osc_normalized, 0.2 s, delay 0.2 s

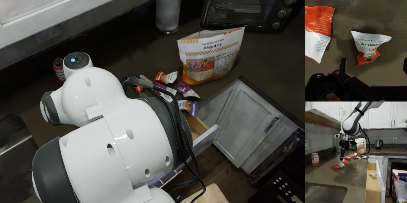R 576 -4 87, 19 4 -98, -52 85 -7, 88. Camera 1 7 911, 50 -25 -83, -46 -89 0

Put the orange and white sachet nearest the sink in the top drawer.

[0.000, 0.000, 0.000, 0.000, 0.000, 0.000, -1.00]
